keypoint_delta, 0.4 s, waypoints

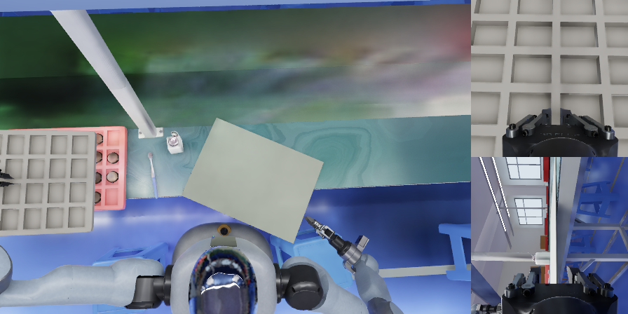R 349 1422 39, -77 0 64, 0 100 0, 40. L -679 1132 148, 18 98 1, 5 0 -100, 14. Camera 1429, 4 98 20, 100 -4 0

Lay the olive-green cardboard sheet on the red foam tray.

R482504523490504488490495488 L500500500500500514501500486
